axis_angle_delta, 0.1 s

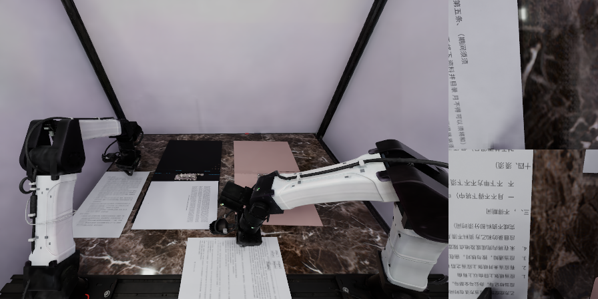R 141 -52 14, -1 17 -99, 100 0 -1, 42. L 441 437 14, 1 22 -98, 100 -2 0, 38. Camera -87 1 582, 76 0 -64, 0 -100 -1

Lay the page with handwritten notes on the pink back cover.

right position: -0.1 0.1 -0.4; rotation: -0.67 0.63 0.39 0.5; gripper: 0.0
left position: -1.0 0.5 -0.5; rotation: 0.77 0.54 0.35 2.9; gripper: 0.0
